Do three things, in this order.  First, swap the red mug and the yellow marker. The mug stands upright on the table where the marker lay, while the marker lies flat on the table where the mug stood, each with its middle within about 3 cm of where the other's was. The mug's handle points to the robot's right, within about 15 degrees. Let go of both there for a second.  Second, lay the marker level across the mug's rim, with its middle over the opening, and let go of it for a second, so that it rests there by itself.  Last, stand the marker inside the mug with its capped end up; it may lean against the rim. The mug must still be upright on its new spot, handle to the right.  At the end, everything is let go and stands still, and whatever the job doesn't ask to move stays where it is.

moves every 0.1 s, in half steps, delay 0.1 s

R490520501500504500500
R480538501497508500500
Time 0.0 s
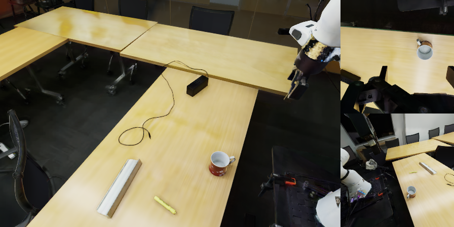C544 R594609385501597526460524411088e690548296

R467564502497514500494
R454582502497518500494
R449592502497520500500
R447594503496520498500
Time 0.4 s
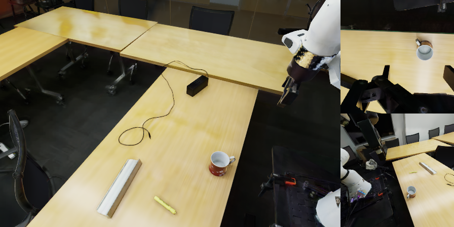C544 R591617385503597525456524414081e686546298

R447594503494522500500
R447594503494522500500
R460568502496516501500
R460570502496516501492
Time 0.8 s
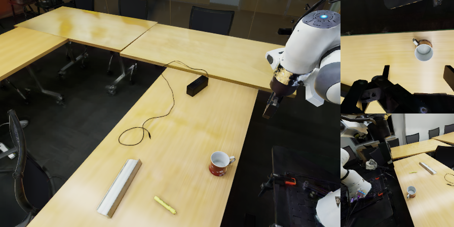C544 R583631385506597522448522418081e676539304

R457572502497518503492
R454582502497522503494
R464568501497518500500
R463572503497518500500
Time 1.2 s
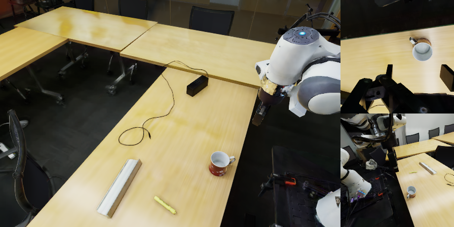C544 R579640385507598521442521421073e669536308

R459576504496518501500
R451582505496520501500
R460566505496516501500
R458568507496518501492
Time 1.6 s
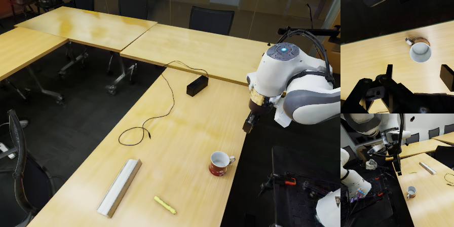C544 R574652384509598518436520426073e657533314

R452572509496520501492
R448580510496522501494
R455564509496516501500
R455570509496516501500
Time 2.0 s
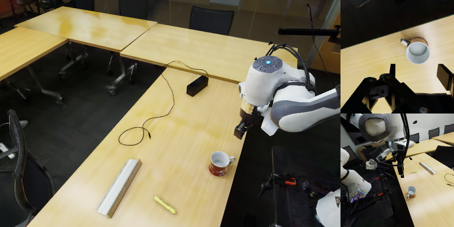C544 R569661384510598516431519430065e648533320

R451574510496518501500
R447582508496522501500
R457566508496518501500
R454572508496518501492
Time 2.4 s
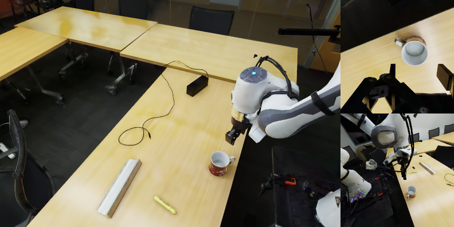C544 R564672385511598514425517436065e635534327

R452578509497518503492
R448586507497520503494
R457570505497516503500
R459574504496518501500
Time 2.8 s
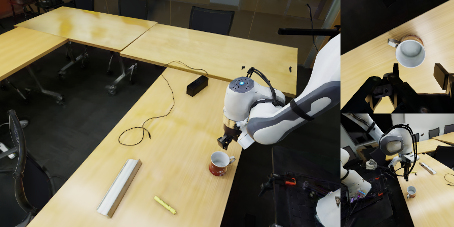C544 R559683385512599511421516441057e624537333

R457580505497520503500
R453588503497522503500
R460572502497516503500
R462574501497516503492
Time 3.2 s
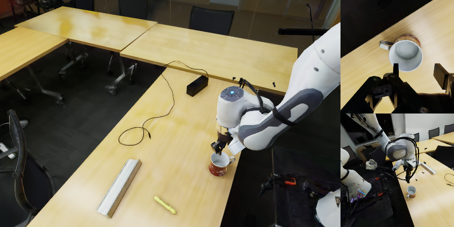C544 R555692386512599509416515447056e616542338

R464570501497516503492
R467566502497516503495
R470562502498514501500
R472552501498512501500
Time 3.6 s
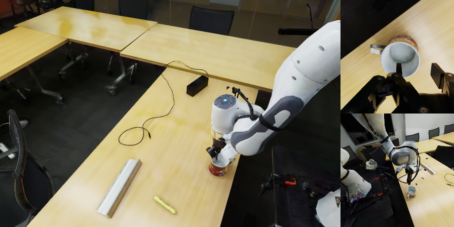C544 R552702386512599507413514452048e608547343

R474542501500512503500
R477534501500510503500
R480528501500508503500
R482524500500508503500
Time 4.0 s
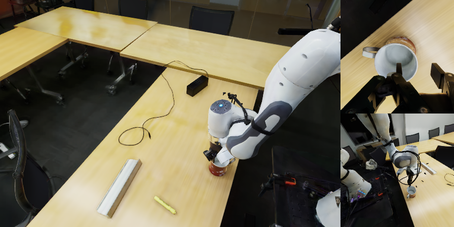C544 R551708386512599506411514456048e603551345

R482524500500508503500
R483524499500508503500
R483522499500508503500
R486516499500506503500
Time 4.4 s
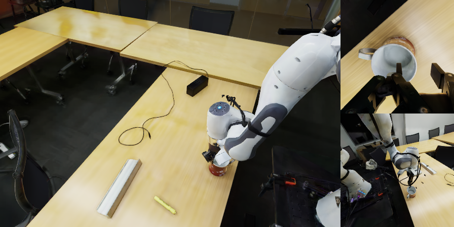C544 R550711386512599505410513458048e601553347

R486510499
R487506498
R489502499
R489502499
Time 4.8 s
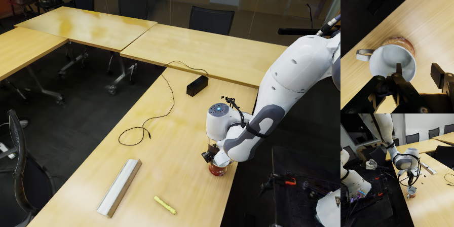C544 R549712386512599505410513458048e600554347

R490502498
R490502498
R493502498
R496502498
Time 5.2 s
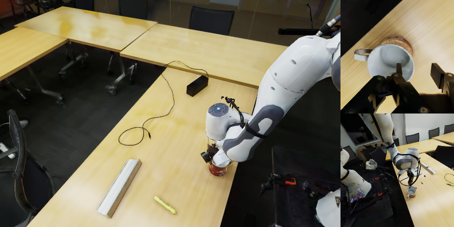C544 R548712386511599505409512460048e599555347

hold
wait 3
R497506515
R492514528
R496540529
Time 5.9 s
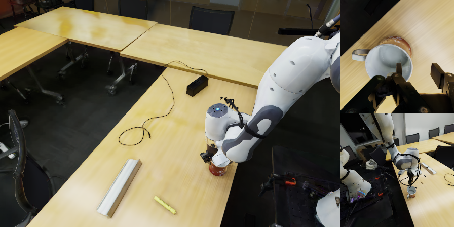C544 R547713386511599505409512460048e598556348

R502566527
R508578522
R509580516
R506564513
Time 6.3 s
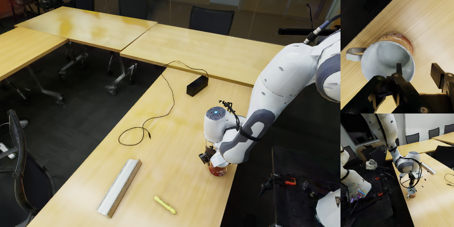C544 R548722389511599505409512461048e594561350

R503546513
R502524512
R502508512
R501500510
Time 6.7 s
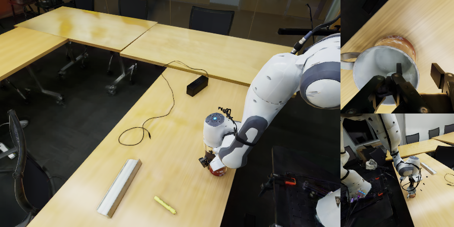C544 R548728389511599505409512461048e591566352

R502496509
R504498507499498498460
R505498506499498498460
R505498506499498498460
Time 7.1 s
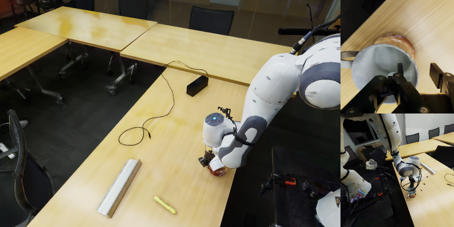C544 R548728390511599505409512461040e591566353

R505498503499496498466
R503498500499498498475
R502498499499498498485
R500498497499498498494
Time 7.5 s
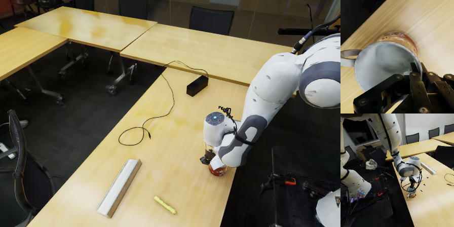C544 R548728391511599505409512460006e591566353

R502498496499500498495
R502498496499500498495
hold
hold
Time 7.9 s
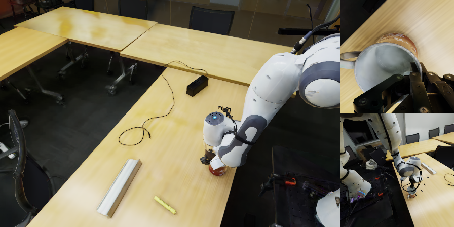C544 R548728391511599505409512460006e591566353

hold
hold
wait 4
R499478498500496500495
R499456498500490500495
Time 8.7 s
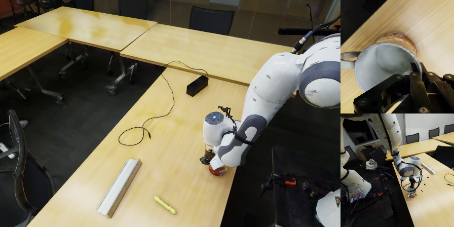C544 R548727390512599504409512460006e591566353

R475436505501482502495
R455420512501474502495
R432430519504470502495
R414446523504470502495
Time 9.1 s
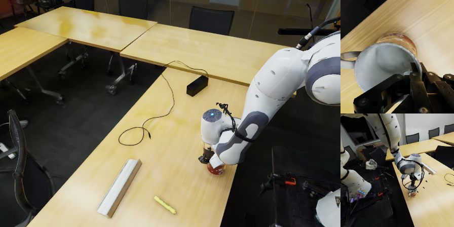C544 R544722390512599504413512452006e593564352

R406468525504470502495
R400484527503468500495
R397496530503468500495
R392506531503468500495
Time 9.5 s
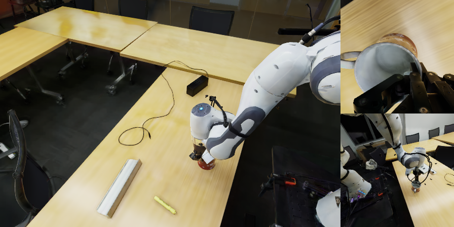C544 R532715391510599506421512439006e593563351

R420512529504476502495
R418518530504476502495
R415520530504476502495
R412518530504474502495
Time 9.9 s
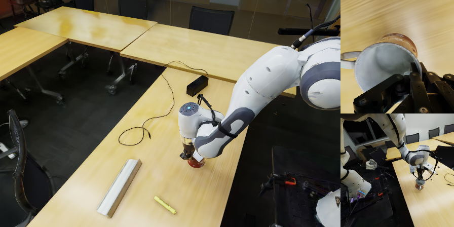C544 R521716393509599507430511430006e589568352

R418528527504476502495
R433536526504478502495
R446540523504482499495
R460532521504486499495
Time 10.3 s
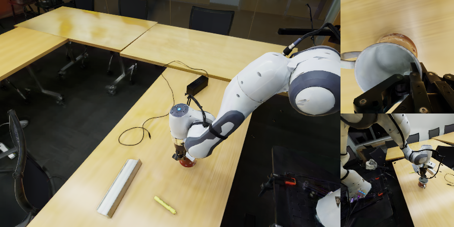C544 R511719394508599508439511422006e585575354

R469530519504488502495
R475526516504490502495
R479524515504490502495
R480520514505492503495
